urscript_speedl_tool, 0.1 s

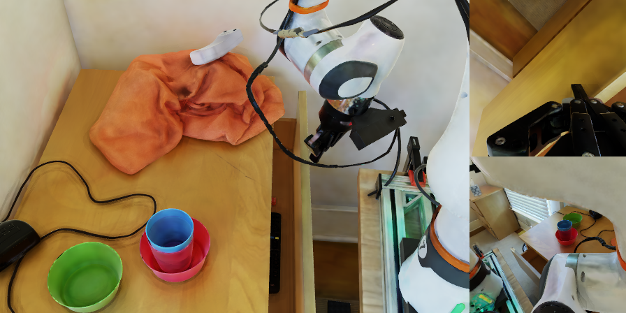R 178 818 754, -23 97 1, -74 -17 -65, 0. Camera 774, 0 74 68, 100 0 0

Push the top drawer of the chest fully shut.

speedl(in_tool([-0.069, 0.067, 0.048, -0.45, -0.43, 0.01]), a=5)
rq_move(254)
